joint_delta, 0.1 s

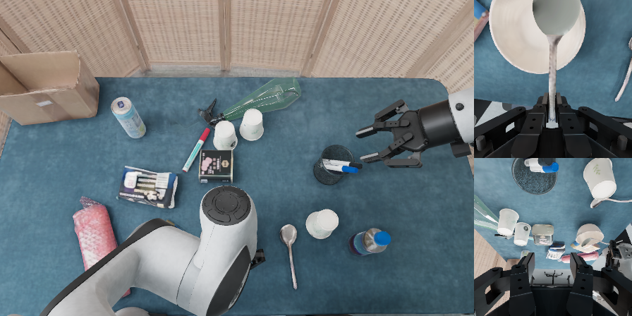R joints -23 -9 1 -136 41 100 2, 417 -253 273, -5 71 -70, -100 -7 -1, 45. L joints -22 -20 -31 -167 -36 138 -80, 167 2 105, -24 -7 -97, 23 -97 1, 8. Camera 148 10 848, 37 0 -93, 5 -100 1

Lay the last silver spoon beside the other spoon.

R500500500500500500500501 L497535455531531535461492
